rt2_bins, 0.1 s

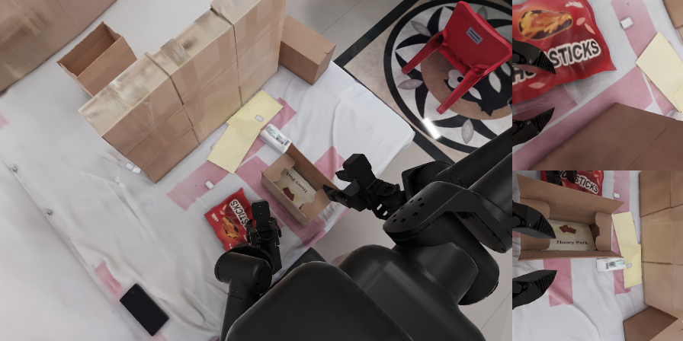R 183 -333 216, 57 0 -82, 0 -100 0, 46. L 256 -122 41, 38 -25 -89, -56 -83 0, 49. Camera 170 -21 1101, 20 -19 -96, -68 -73 0

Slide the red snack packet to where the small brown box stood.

0 128 128 128 128 128 128 129 126 126 144 126 126 126 128
